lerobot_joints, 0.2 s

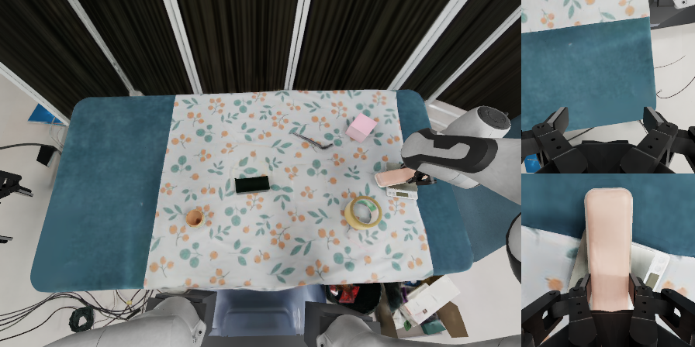R joints -23 23 2 -127 -2 150 9, 516 -441 54, 0 0 -100, -95 -30 0, 41. L joints 17 -41 31 -149 21 111 81, 219 535 305, 0 0 -100, -100 3 0, 85. Camera 158 33 836, 36 2 -93, 10 -100 2
{"right_j1.pos": -22.7, "right_j2.pos": 22.5, "right_j3.pos": 2.2, "right_j4.pos": -127.1, "right_j5.pos": -1.9, "right_j6.pos": 149.5, "right_j7.pos": 8.6, "right_grip.pos": 48, "left_j1.pos": 17.3, "left_j2.pos": -40.6, "left_j3.pos": 31.0, "left_j4.pos": -148.7, "left_j5.pos": 21.1, "left_j6.pos": 111.3, "left_j7.pos": 80.9, "left_grip.pos": 100}

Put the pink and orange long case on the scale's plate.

{"right_j1.pos": -22.5, "right_j2.pos": 23.6, "right_j3.pos": 2.1, "right_j4.pos": -127.1, "right_j5.pos": -2.1, "right_j6.pos": 150.8, "right_j7.pos": 8.9, "right_grip.pos": 1, "left_j1.pos": 17.3, "left_j2.pos": -40.6, "left_j3.pos": 31.0, "left_j4.pos": -148.7, "left_j5.pos": 21.1, "left_j6.pos": 111.3, "left_j7.pos": 80.9, "left_grip.pos": 100}
